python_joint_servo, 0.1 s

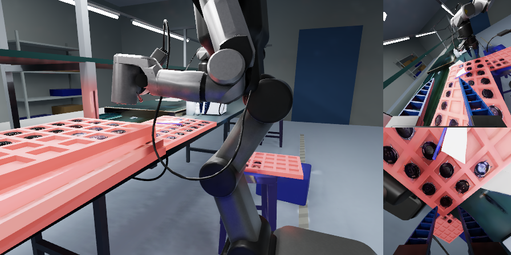R joints 6 -63 17 -143 132 -89 97, 183 -273 80, 8 5 -100, 67 -75 2, 49. L joints 15 21 12 -115 -70 -79 27, 258 93 232, 27 -96 -4, -83 -21 -51, 61. Camera -201 862 245, 36 -91 -21, -93 -37 0
right.servo_j([0.109, -1.103, 0.288, -2.499, 2.308, -1.556, 1.697])
right.gripper.move(0.049)
left.servo_j([0.256, 0.364, 0.203, -2.012, -1.216, -1.371, 0.466])
left.gripper.move(0.061)

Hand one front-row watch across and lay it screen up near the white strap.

right.servo_j([-0.116, -1.161, 0.561, -2.417, 2.295, -1.560, 1.777])
left.servo_j([0.130, 0.409, 0.073, -1.933, -1.178, -1.411, 0.606])
left.gripper.move(0.060)
